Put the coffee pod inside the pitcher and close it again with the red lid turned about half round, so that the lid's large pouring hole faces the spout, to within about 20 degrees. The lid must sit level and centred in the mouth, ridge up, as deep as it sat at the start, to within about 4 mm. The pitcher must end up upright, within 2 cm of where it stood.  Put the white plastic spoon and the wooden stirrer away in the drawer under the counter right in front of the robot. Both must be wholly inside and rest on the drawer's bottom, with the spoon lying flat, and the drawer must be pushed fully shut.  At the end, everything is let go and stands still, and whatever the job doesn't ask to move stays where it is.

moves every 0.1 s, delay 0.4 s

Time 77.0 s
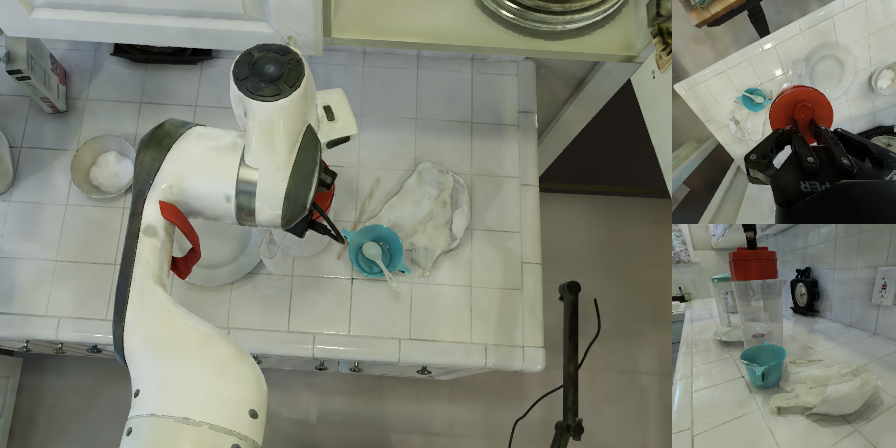C574 R485724330502600504411500546026e466647209

hold
R500501498
R500501498
R499501498
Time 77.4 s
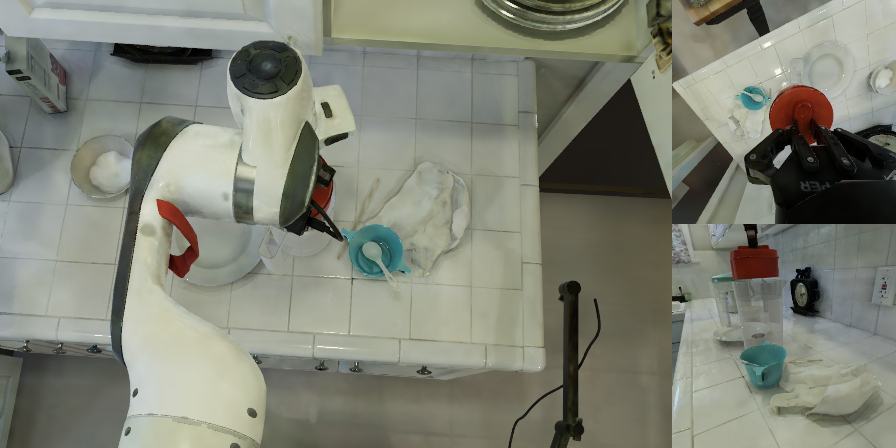C574 R484723331502600504411500545026e466647209

R499501498
R499500498
hold
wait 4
R501500501
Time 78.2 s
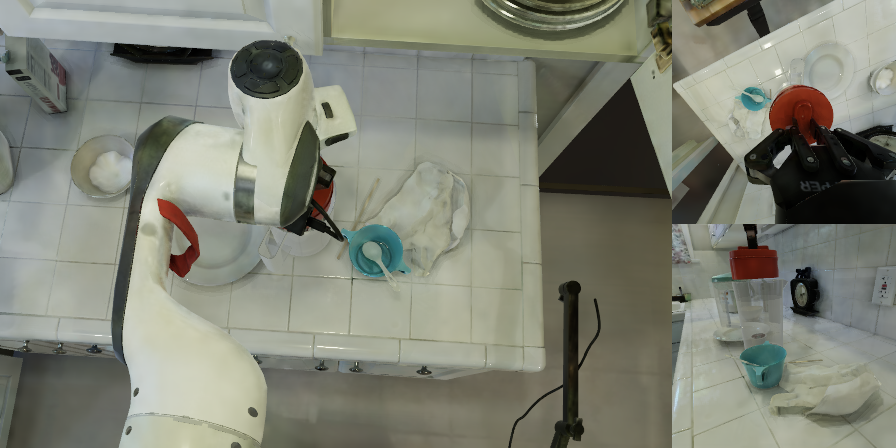C574 R484723331502600504411500545026e466647209

R502500503
R502501503
R502502503
R502505502
R501508502
R501511501
R501513501
R501514501
R501514501
R501515502
R501514502
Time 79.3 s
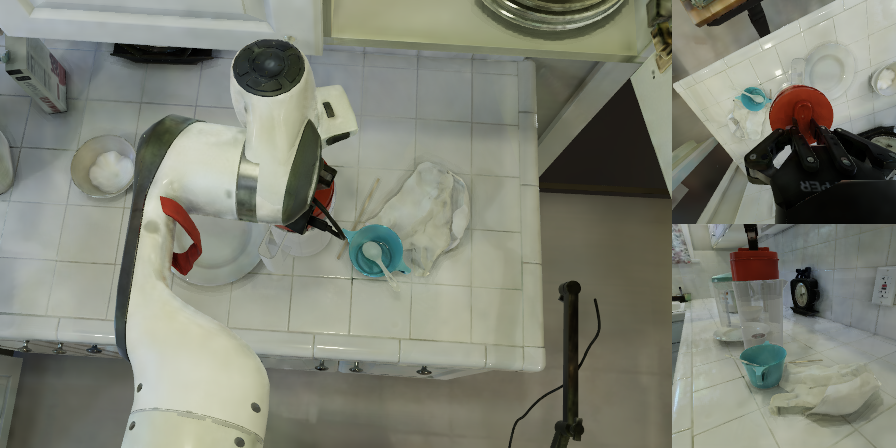C574 R485725331502600503411500545026e467647210

R501513501
R500511501
R500508501
R500507502
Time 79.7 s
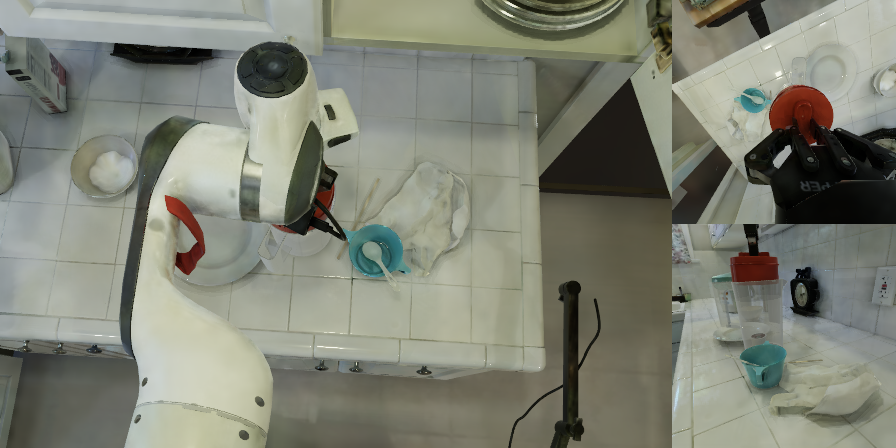C574 R485728330501600502411500545026e467647211

R500506502
R500506502
R500506502
R500505500
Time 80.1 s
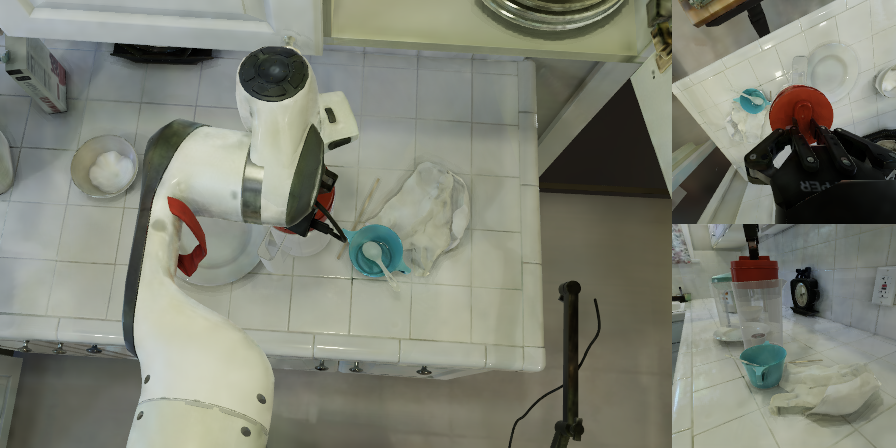C574 R485729330501600502411500545026e467648211

R500503499
hold
hold
R500499498
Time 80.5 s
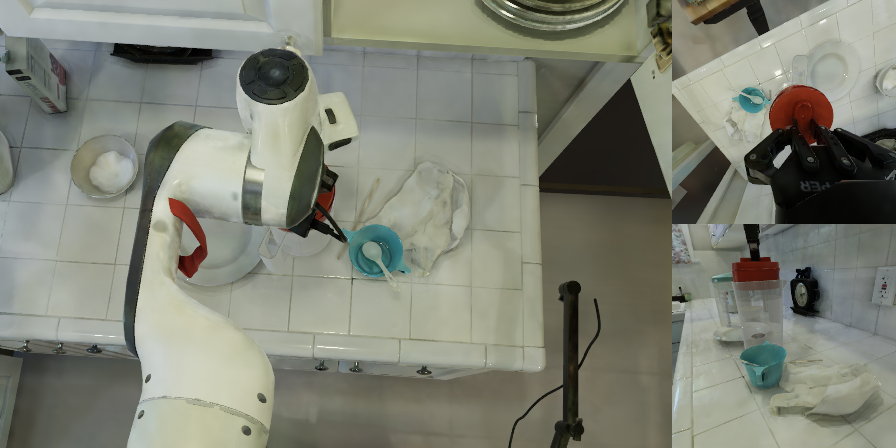C574 R485730331502600503411500545026e467648211

R500499498
R500499498
R500499498
hold
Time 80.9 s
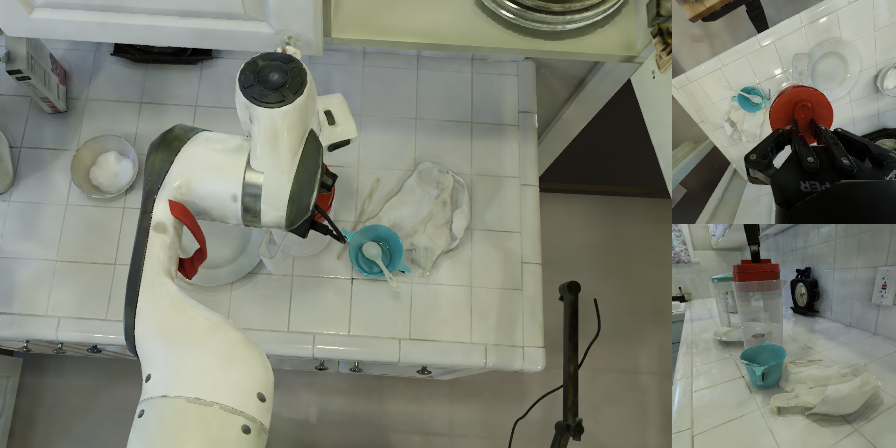C574 R485731331502600504411500545026e467647211

hold
hold
hold
R500499501500500500530
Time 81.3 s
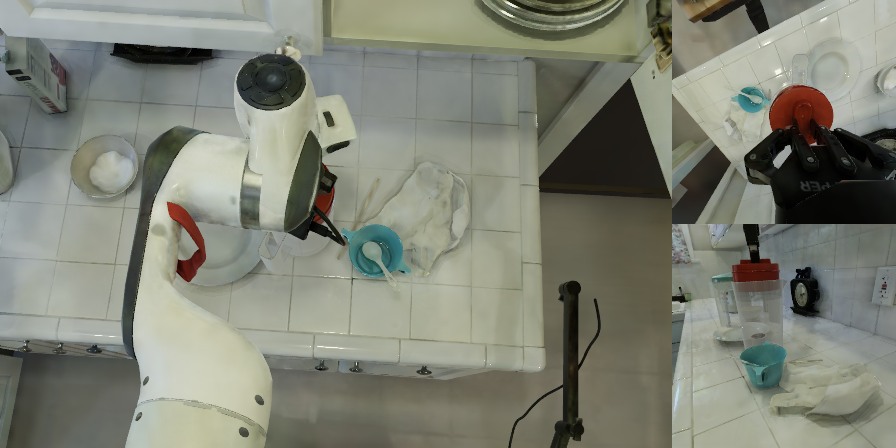C574 R485731331502600504411500545026e467647210

R500499501500500500530
R500499501500500500530
R500499501500500500522
R500500501499500500512
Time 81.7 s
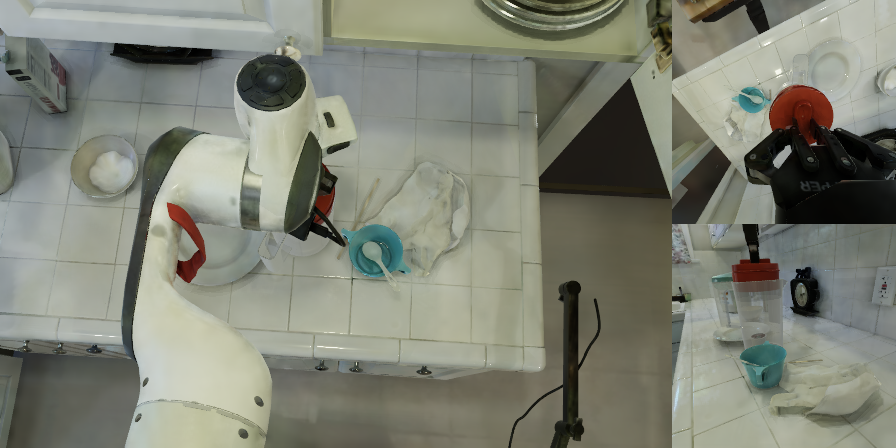C574 R485731331502600504411500545026e467647210

hold
hold
hold
hold
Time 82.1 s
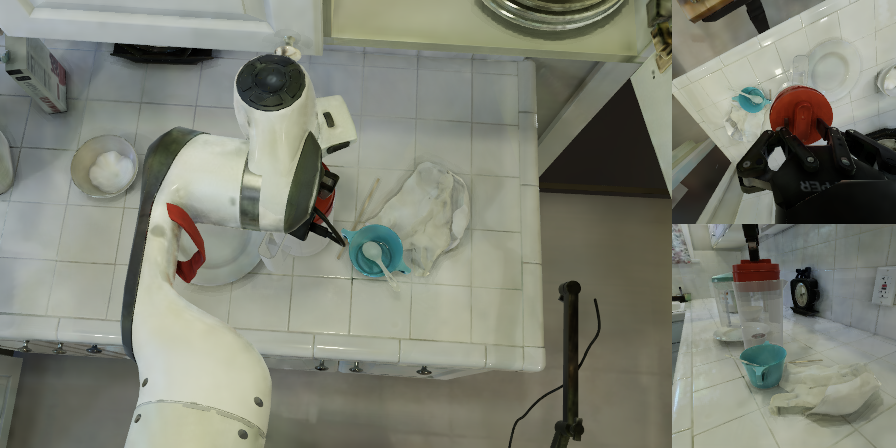C574 R485730331502600504411500545055e467647210

hold
hold
hold
hold
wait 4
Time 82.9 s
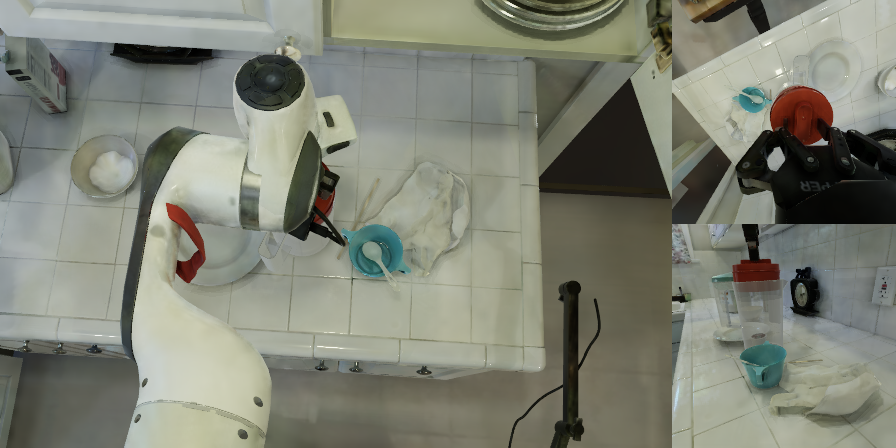C574 R485730331503600503411501545056e467647210

hold
R500498499e499500498
R499495499e500499497
R499491499e501499496
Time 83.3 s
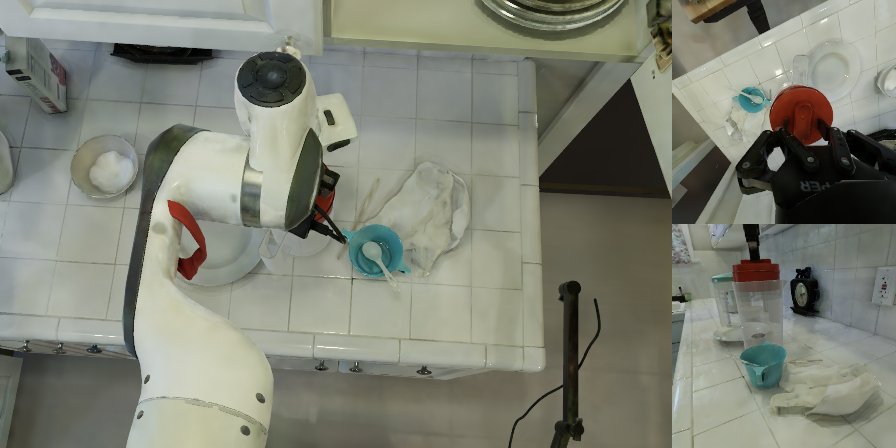C574 R485731331502600503411501545056e467647211

R499487500e502499495
R500483500501501499500e503499495
R500481500e504499495
R500481499e506499494
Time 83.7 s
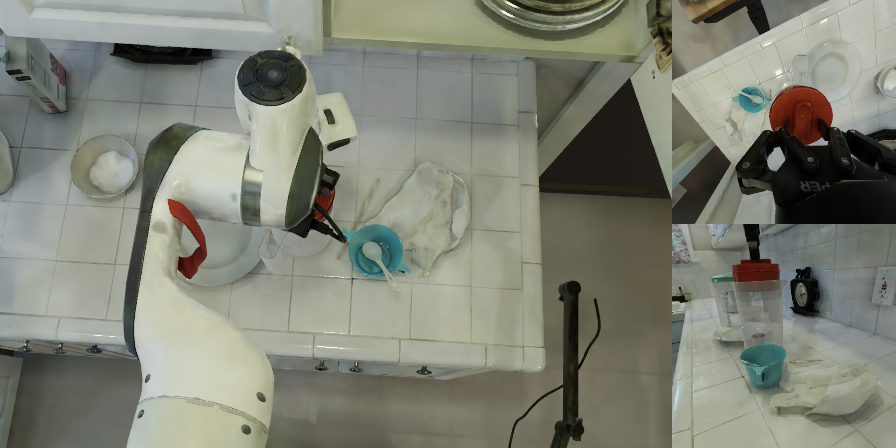C574 R485730331502600503410501544056e467647211

R499481498e506499495
R499483498e507499495
R499485497e506499496
R499488497e506499496
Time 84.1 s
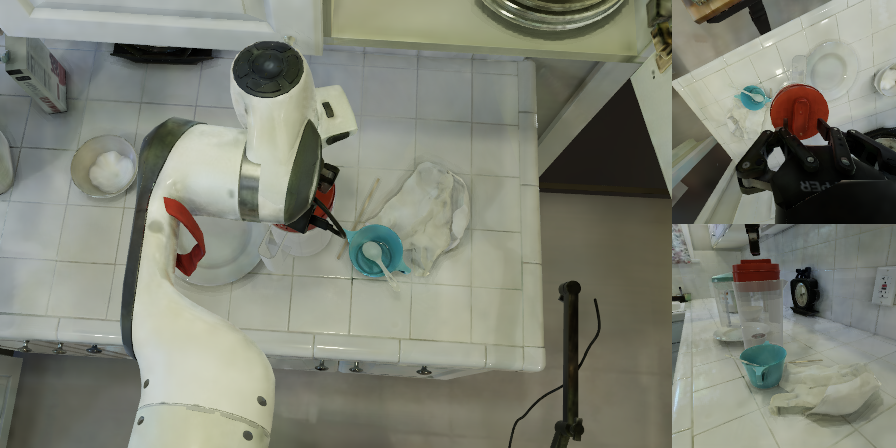C574 R485726331503600503410501544056e468647211

R499491497e504499496
R499494496e503499496
R499496496
R500497496
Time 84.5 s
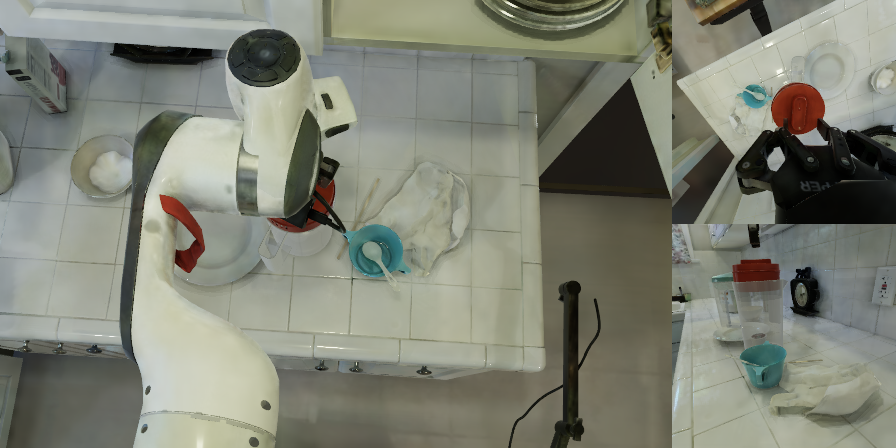C574 R485721332503600503410502544056e470647210

R500498496
R499498496
R499498496
R499498496
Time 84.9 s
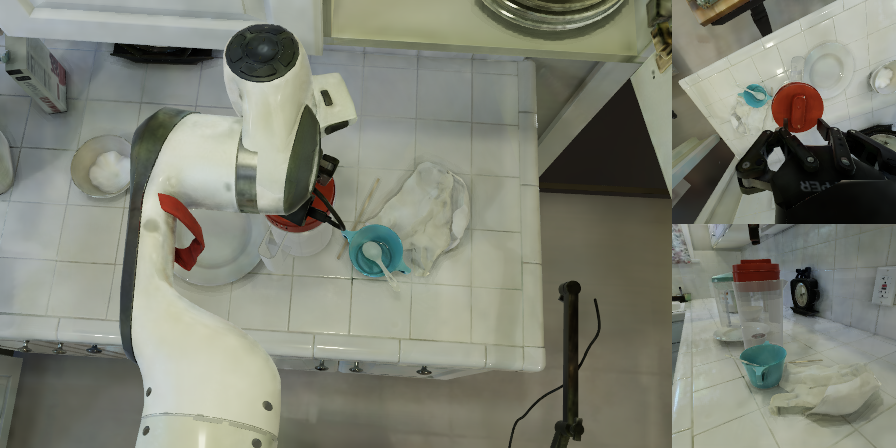C574 R485720332504600503410502544056e470647210

R499499496
R499501497
R499502497
R499503498
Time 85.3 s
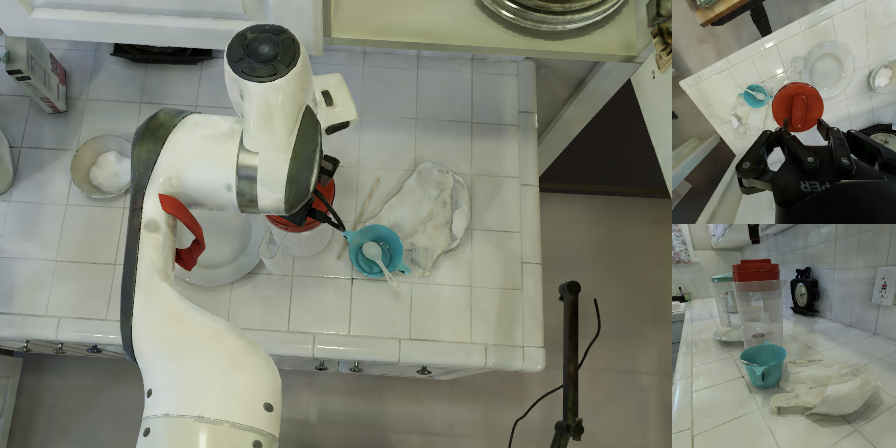C574 R485719332503600503411502545056e470647210

R500502499
hold
hold
R500500502
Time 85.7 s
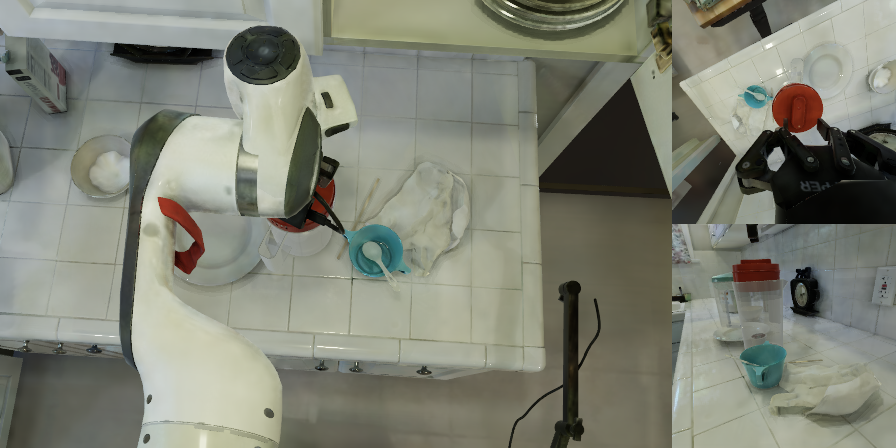C574 R485719331503600503411501545056e470647209

R500500502
R500500502
R500500502
R500500502
R500500502
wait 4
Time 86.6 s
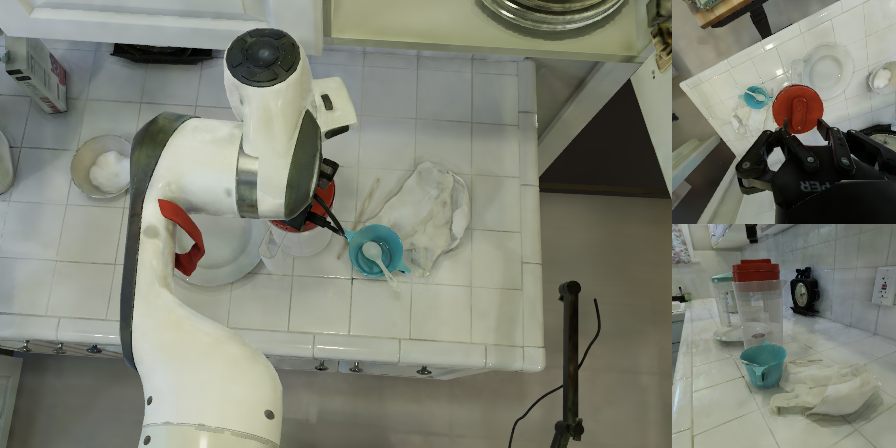C574 R485719331503600503411501545056e470647209

R492508490498499498500
R485514479496497496500
R478520469495496495500
R474522463495495494500
R474522460496495494500
R482515470498496496500
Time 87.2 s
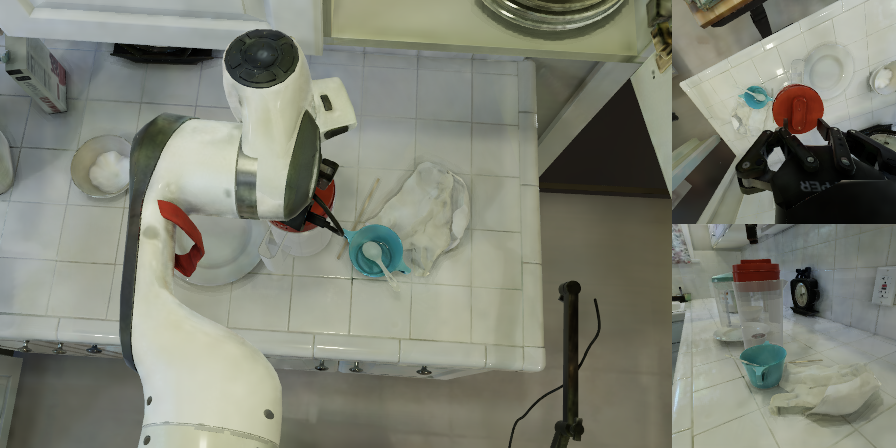C574 R484721329505600502411503545056e470647208

R484515469498496496500
R486517467498495495500
R484520463497495494500
R486516469498496495500
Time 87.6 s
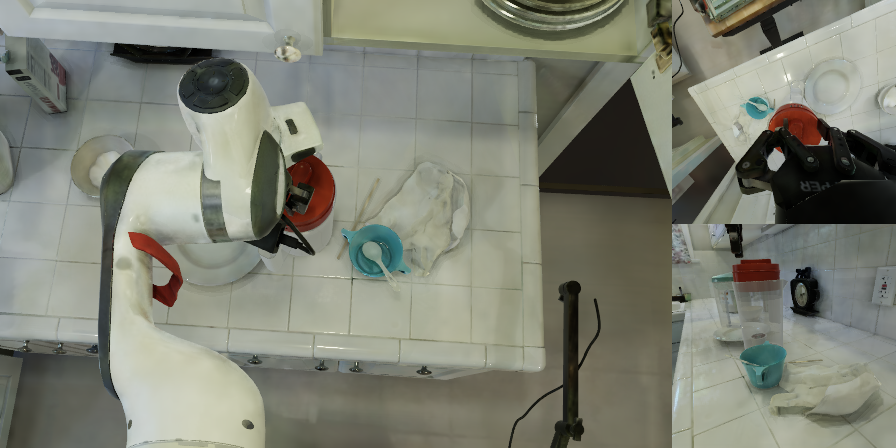C574 R477727321510599497409510540056e470646203

R485517468498496495500
R485518467498495495500
R484521463498495494500
R487517470499496496500
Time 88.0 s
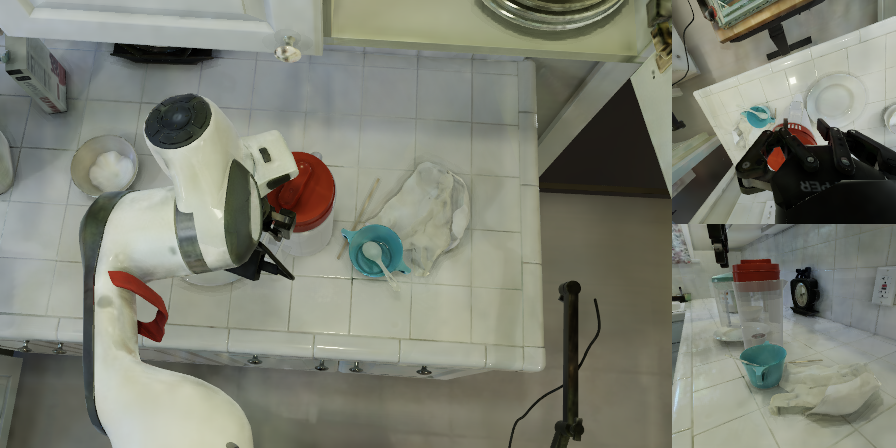C574 R472733311516598494408517534056e471646197

R488517468499495495500
R489518467499495495500
R487521464499494494500
R489517470499496496500
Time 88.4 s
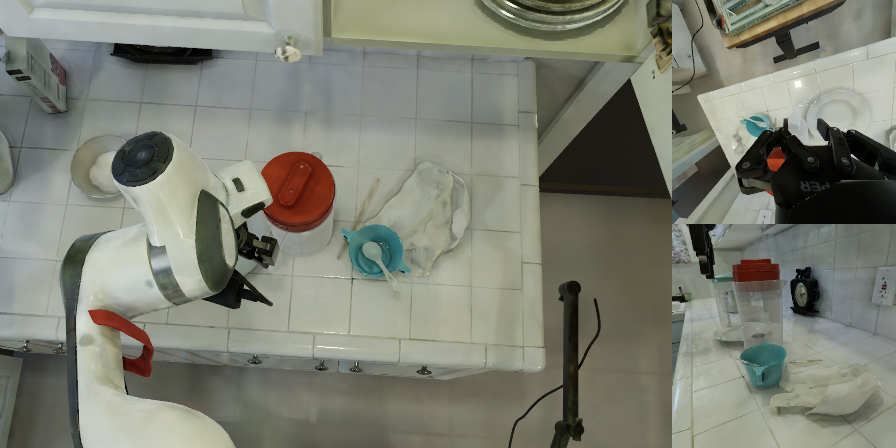C574 R466740301522597492407523529056e471646191

R489518470500496495500
R490519469500495495500
R489523466500495494500
R491518472500496495500
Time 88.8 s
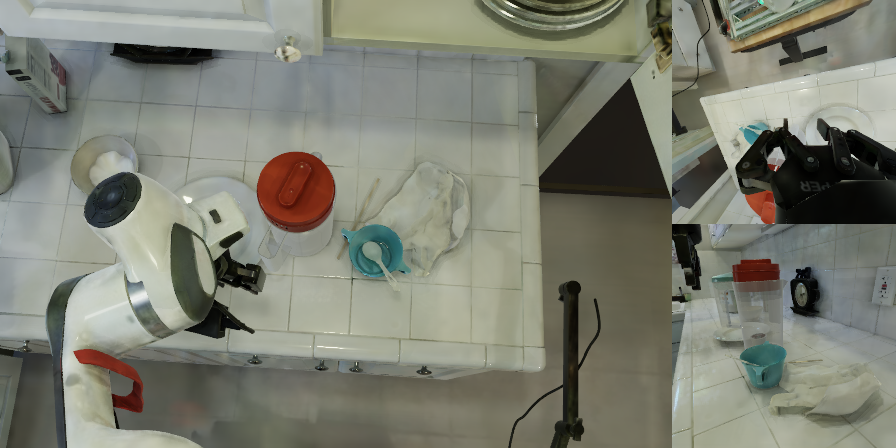C574 R462746292528596491407529523056e472646186

R491520472501496495500
R491521472501495495500
R490525469502495494500
R492519474502496495500
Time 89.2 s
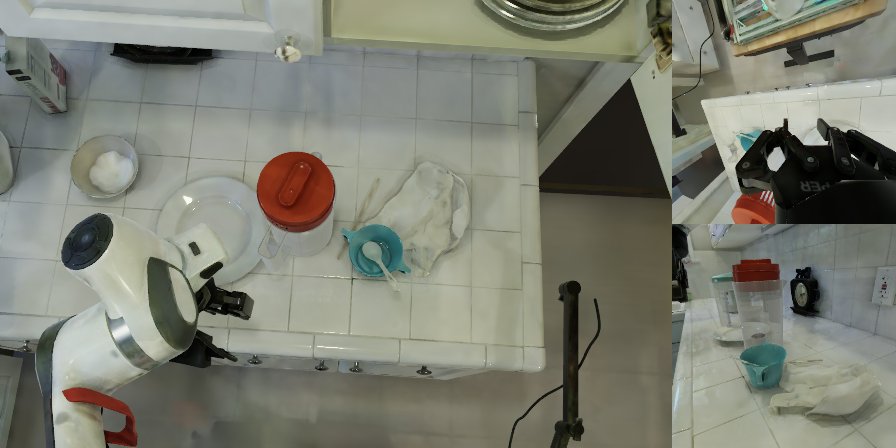C574 R458753283533594491408534518056e472647182

R493522475502496495500
R493524476503495494500
R493529475503495494500
R494523480503496495500
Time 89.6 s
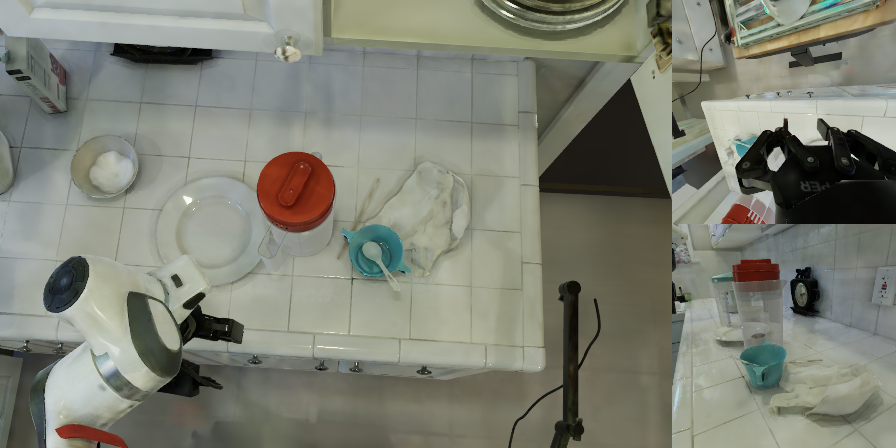C574 R455761274539592494409540514056e472647179

R495526481503496495500
R496529484504496494500
R495535483505496494500
R495530487504497495500
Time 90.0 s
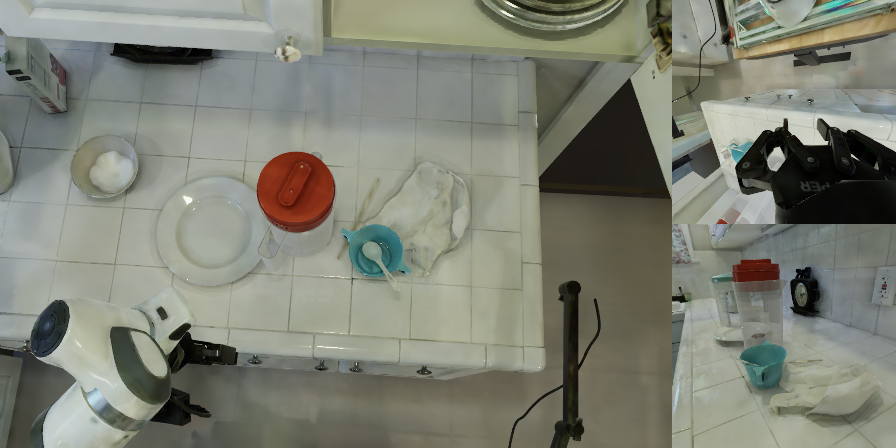C574 R453770267545590498411545510056e472648178

R496534490504497495500
R497537494505496495500
R498543495505496494500
R499536496504497495500
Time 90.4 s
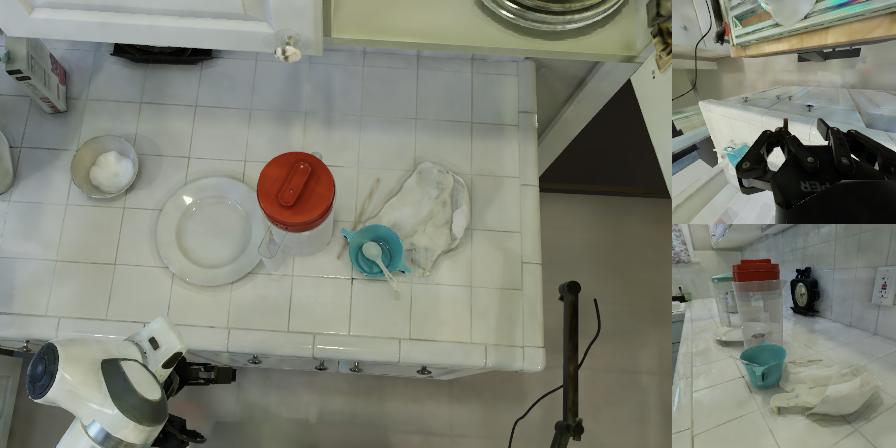C574 R452780261549587504413549508056e470647179

R501539500504498496500
R502542505505497496500
R503539507504498497500
R504544508504498498500
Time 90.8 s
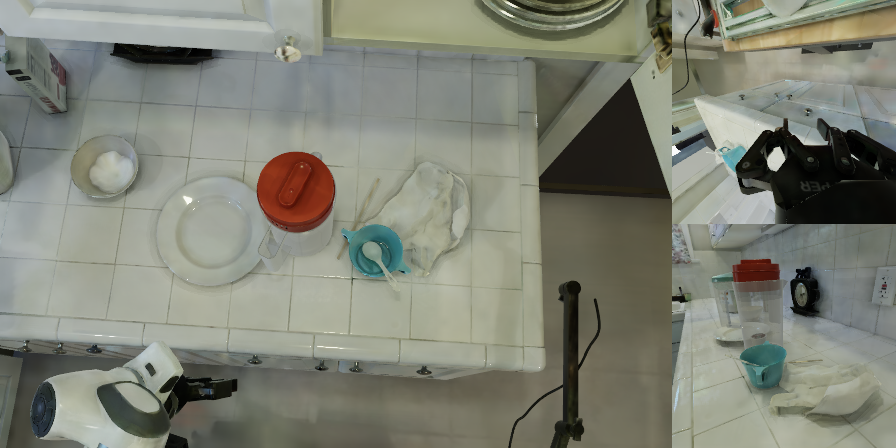C574 R451789258553584512415552507056e466647183

R504547511505498498500
R501536512503499499500
R501539515503499500500
R502541520505498500500
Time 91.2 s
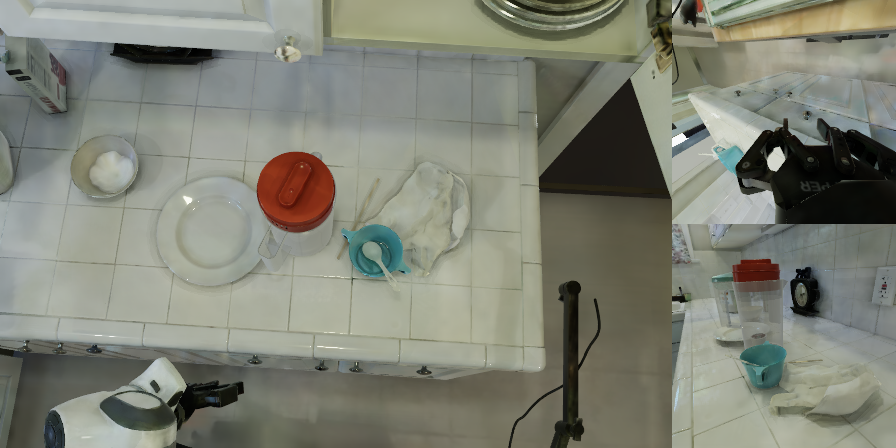C574 R453800258555580522417556506056e459646197

R503536521505499500500
R507537522504500499500
R510534525503501498500
R510531527504500498500
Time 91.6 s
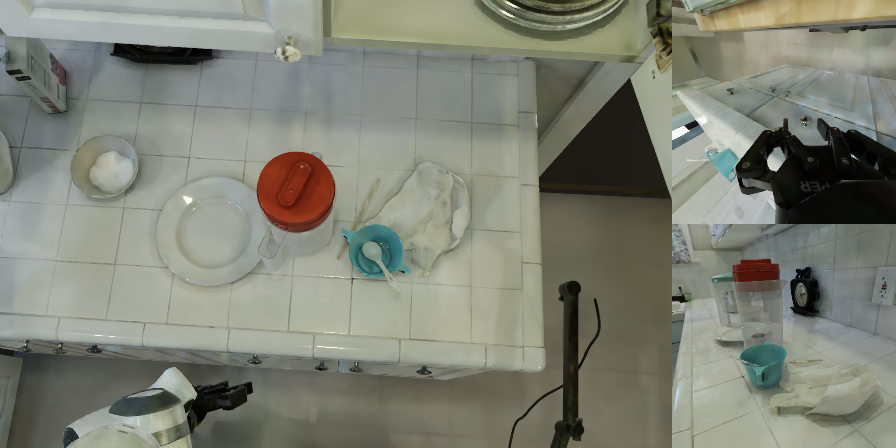C574 R455809259555578529417556505056e455649211

R511528525503501498500
R509521521503501498500
R509518520502502498500
R508514520502502498500
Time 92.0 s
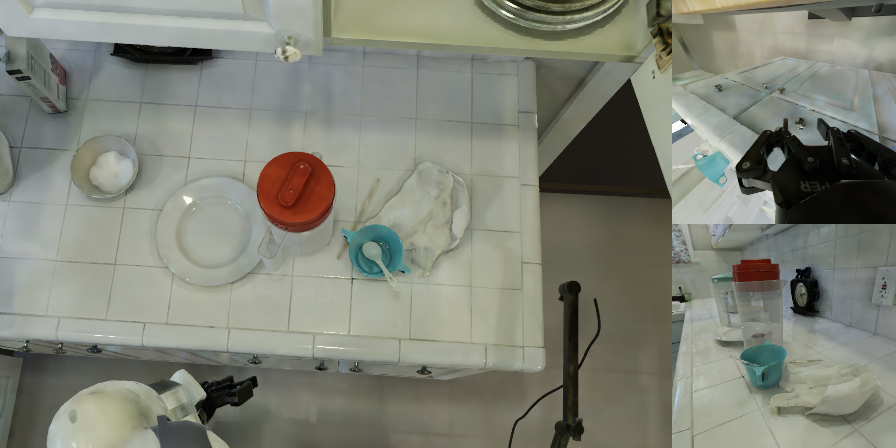C574 R457819263553577535417555505056e452654227

R509512521502502498500
R509511520502501498500
R510510520502501498500
R510510519502501498500
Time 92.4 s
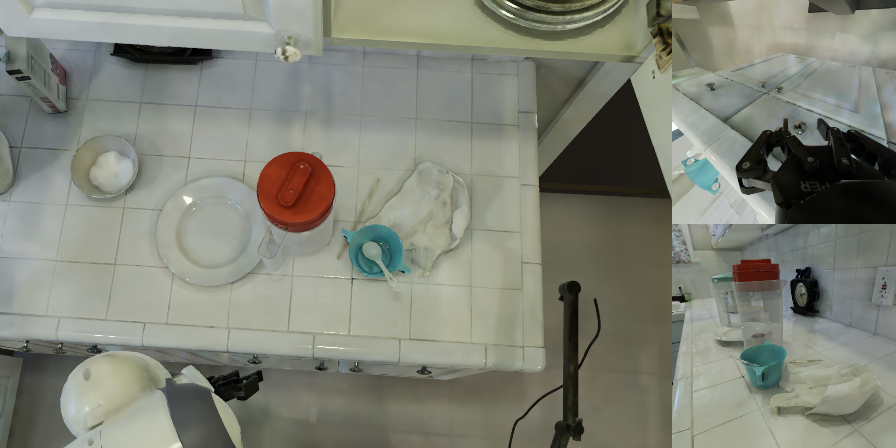C574 R458824265553577536417555505056e451658235

R510510519502502498500
R509508517502502498500
R508507515502502498500
R507505514502502497500
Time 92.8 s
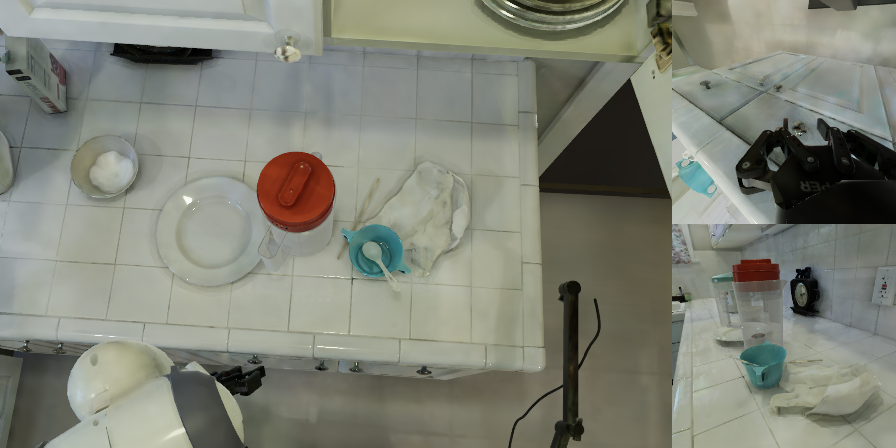C574 R459826267552577537416555505056e451660238

R507504513502502497500
R506503513501502498500
R506503512501502498500
R505503510
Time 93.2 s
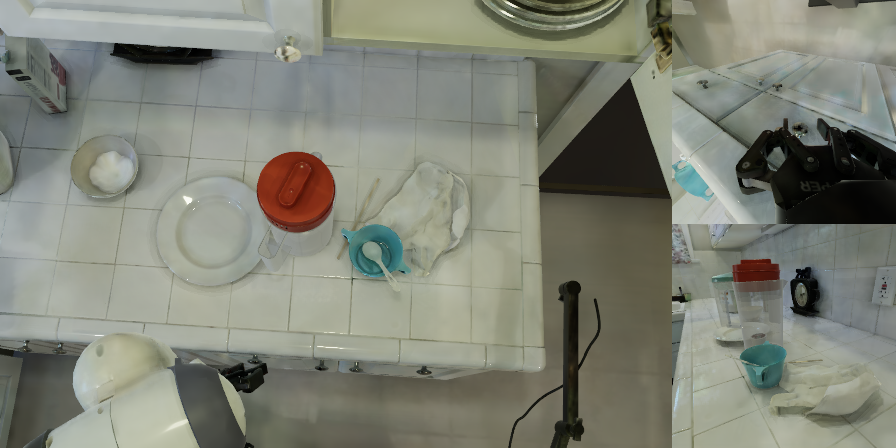C574 R460827268552577537416555505056e451662240

R504502507
R502502503
hold
hold
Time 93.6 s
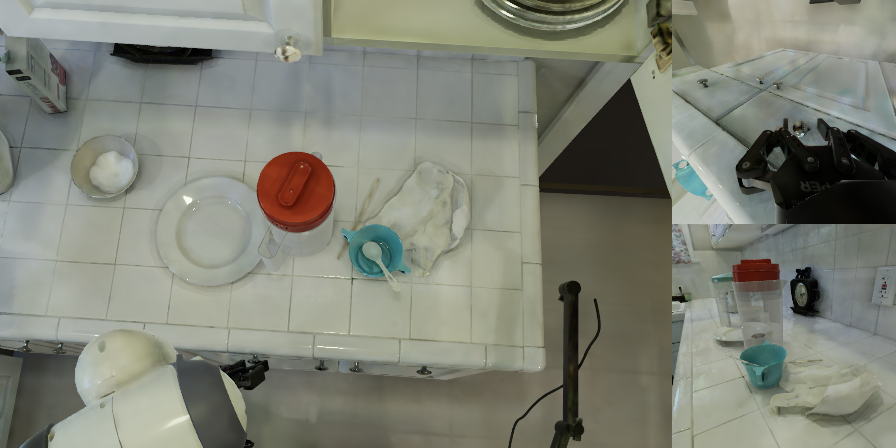C574 R461828270554576538417555507056e451662241

hold
R500498500
R500498500
R500498500
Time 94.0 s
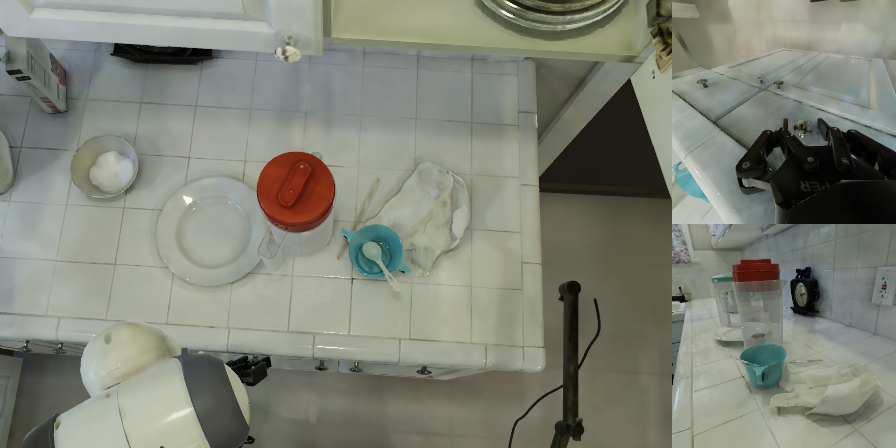C574 R462829272555575537417556508056e452664243

R500498500
R500498500
R500498500
R500498500
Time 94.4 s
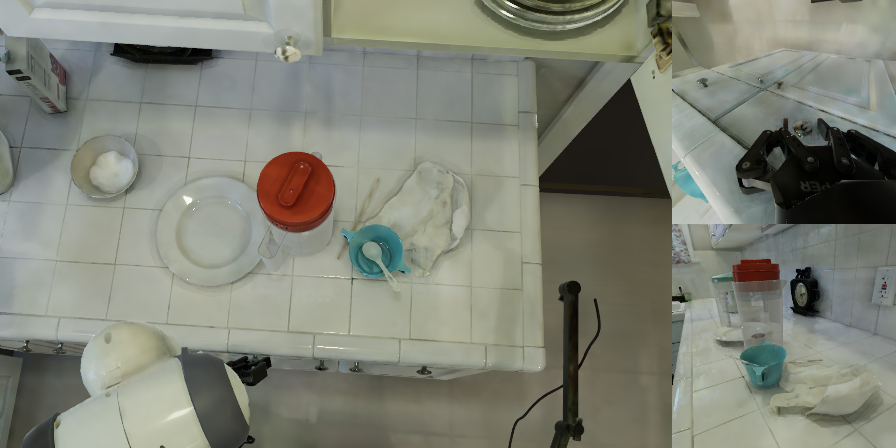C574 R462829272555575537418556507056e452664243

R499497499501500500460
R499497499501500500460
R499497494499501500460
R499497488498502500460
R497497476495503501467
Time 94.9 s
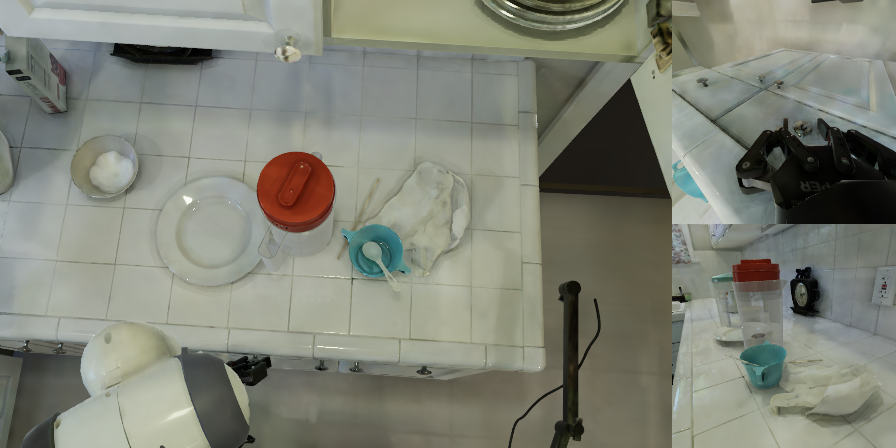C574 R462829272555575537418556507055e452664243

R496498464493505501467
R495498451490507501467
R494498441488508502490
R495498449490506503490
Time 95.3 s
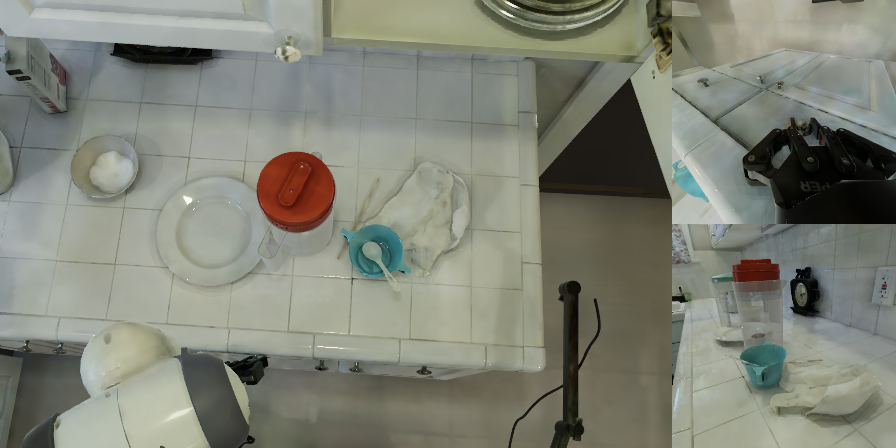C574 R462829271555575536418557507033e451663243

R495497447490506503490
R494497446489507503490
R495497455491506503490
R495497455491506503490
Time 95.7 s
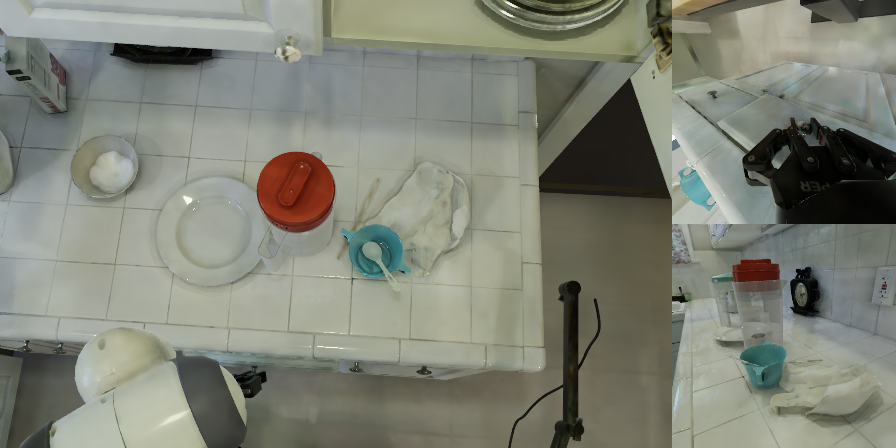C574 R461829261558577527419558507033e451663241

R495497457492505503490
R495497462493505502490
R496497464494505502490
R496497467494504502490
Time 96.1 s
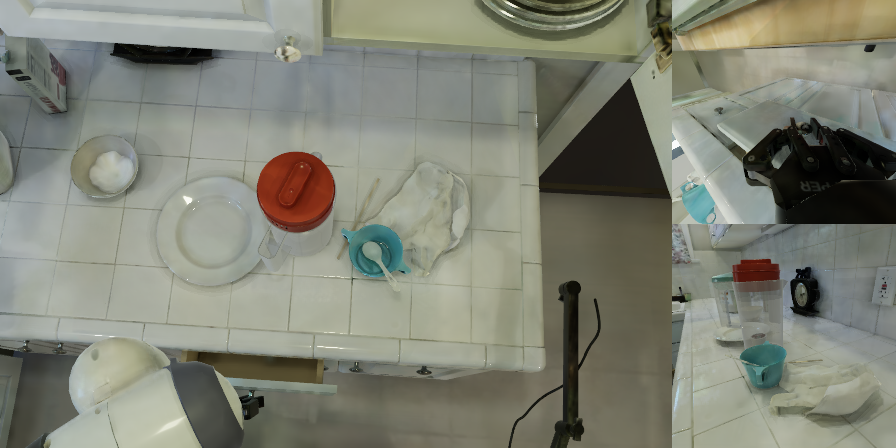C574 R460829251558579518419558507032e451662240

R496497470495504502490
R496497476496503502490
R496497478497503502490
R497497479497503502490
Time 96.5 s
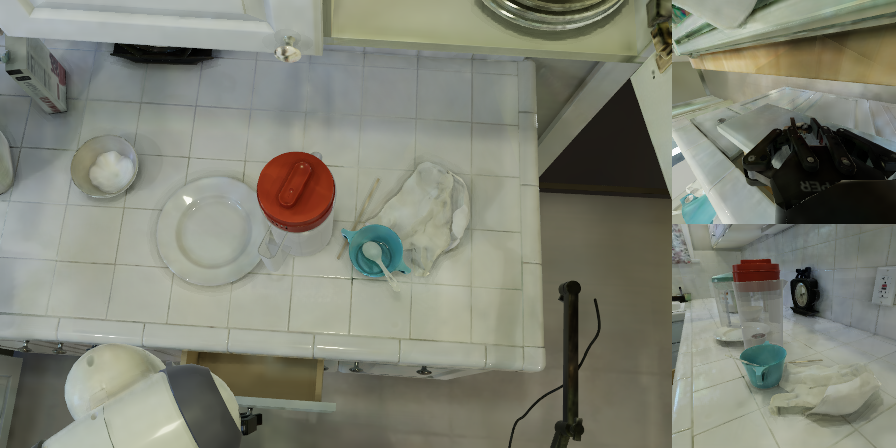C574 R460829242558580511419558507032e450661239

R497497479497503502490
R497497480497503502490
R497497479497503502490
R497497479497503502490
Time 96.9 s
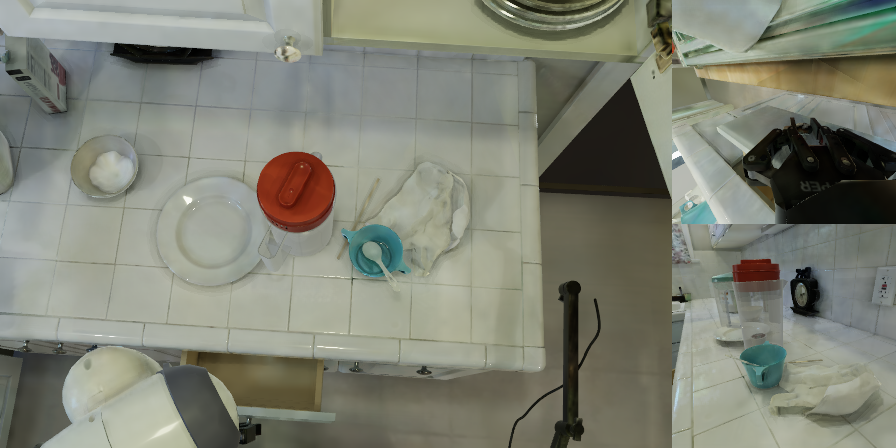C574 R459829238558581508419558506032e450661239

R497497481497503502490
R497497484498502502490
R497497486498502502490
R497497488499502502490
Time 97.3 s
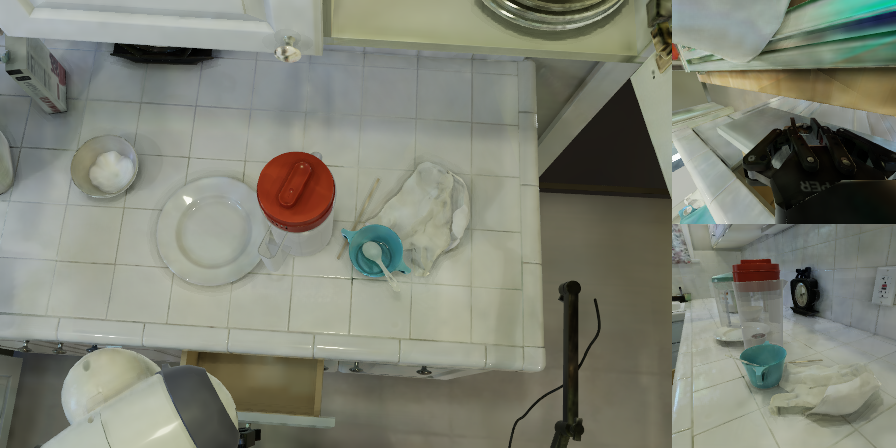C574 R459829236558581505419558506032e450661238

R497497489499502502490
R497497489
R497497490
R498497494
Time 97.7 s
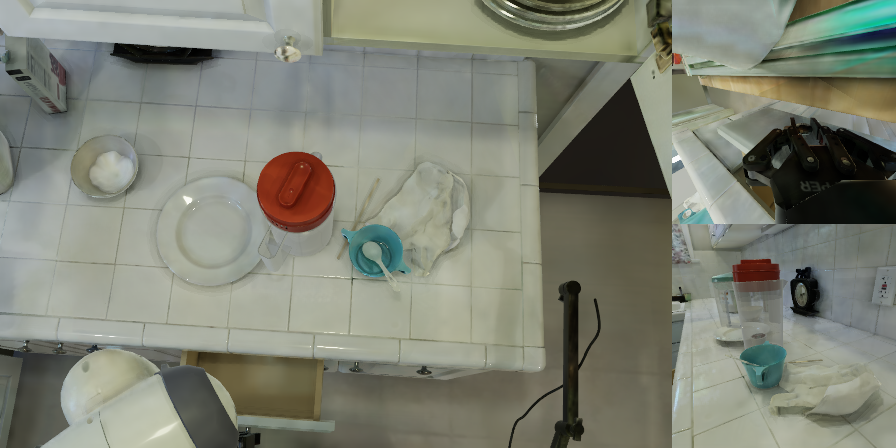C574 R459829234558581504419558506032e450661238

R498497498
R499497503
R499497505
R499497507
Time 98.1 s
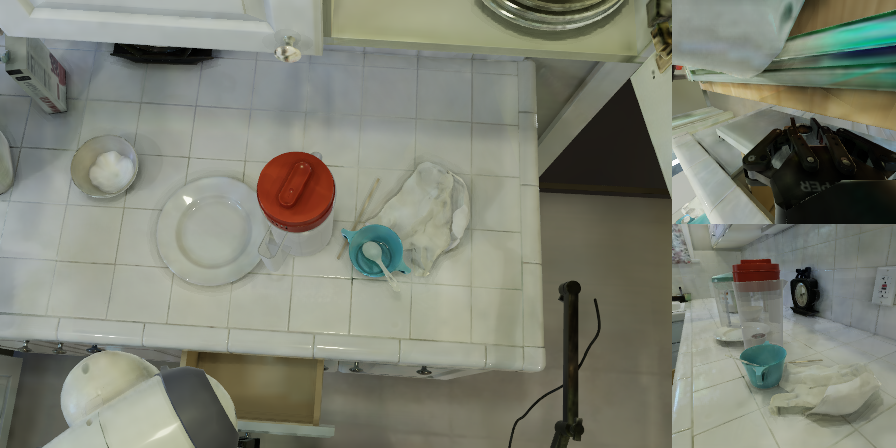C574 R459829231557582501418557507032e450661238

R499497507
R499497507
R499497507
R499497507
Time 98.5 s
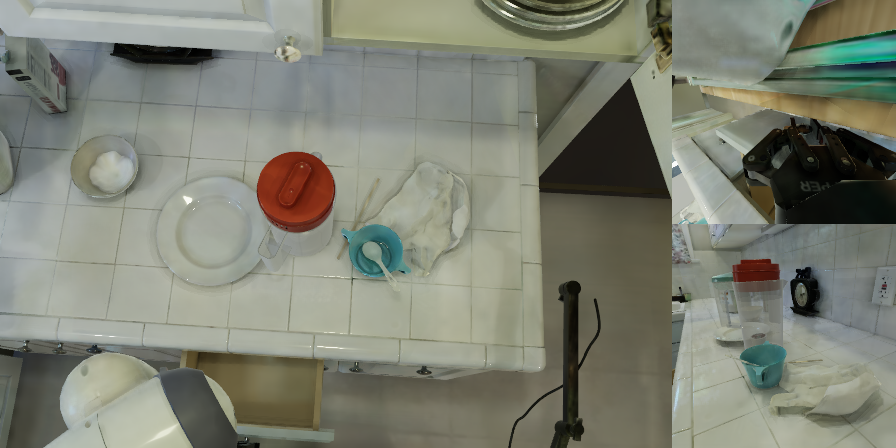C574 R459829229557582500418557506032e450660237

R499497507
R499498503501500500517
R500499500500500500517
R500499500500500500517
R501500499499500500511
R501499495497500498500
R499498492495501497500
R497497491494501497500
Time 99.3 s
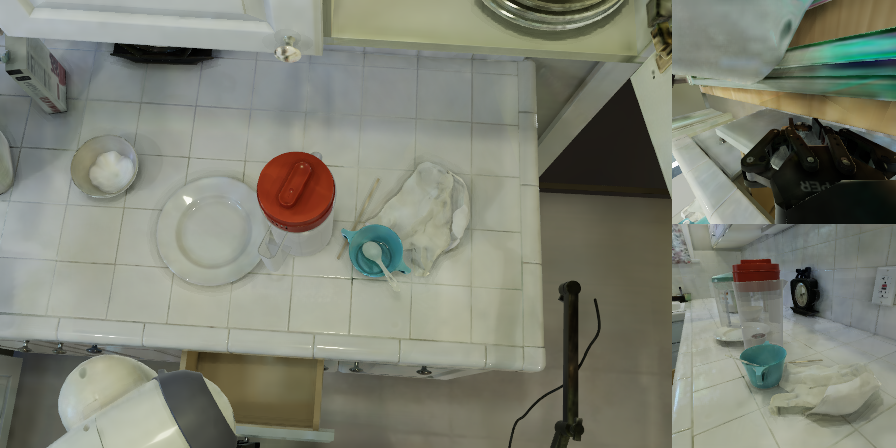C574 R458827231556583502418556508048e450659236

R497495492494501496500
R499494493495500496500
R500493494495500495500
R501492495494500495500
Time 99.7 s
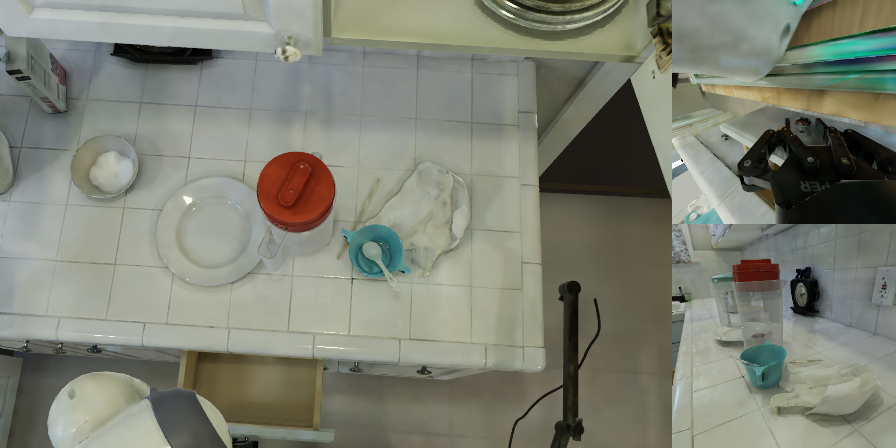C574 R456825231556583502418556509050e450656231

R501492495493501495500
R501492495493501495500
R502493495492502495500
R502492494491502496500
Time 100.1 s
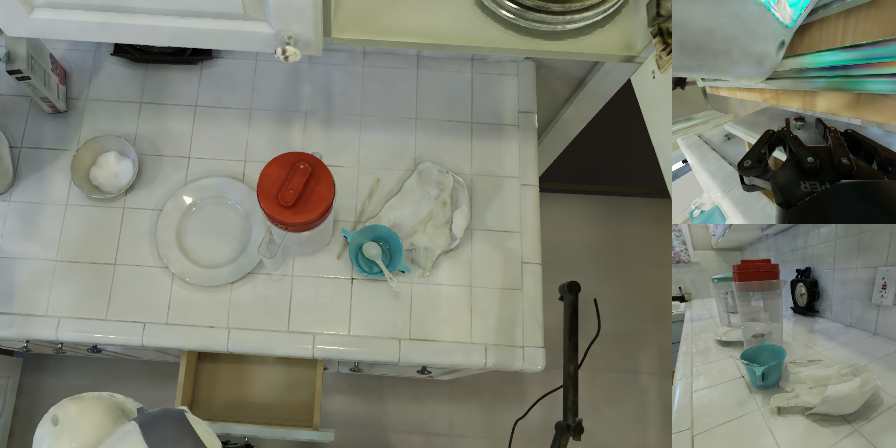C574 R454821230557582500418557509050e450654225

R502491494490503496500
R502489495489503497500
R502488496489504497500
R503486497488504498500
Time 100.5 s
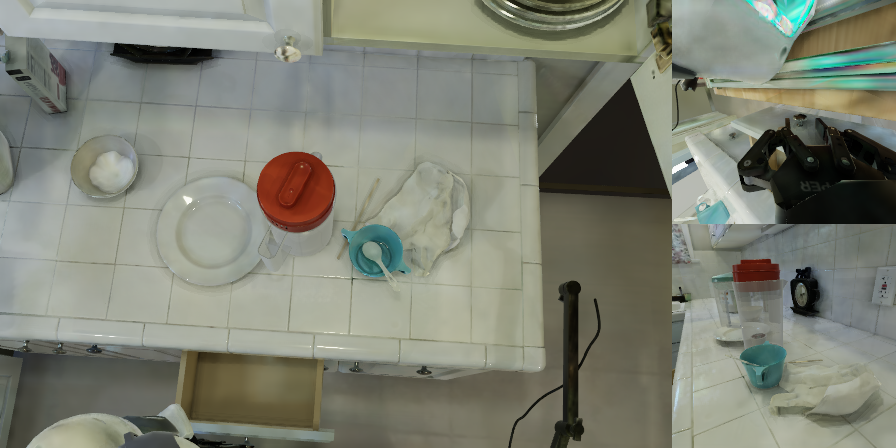C574 R452817229559581497420559509050e450651219

R503485497488505498500
R504482499487505499486
R504481500487505499486
R505478503486505500488
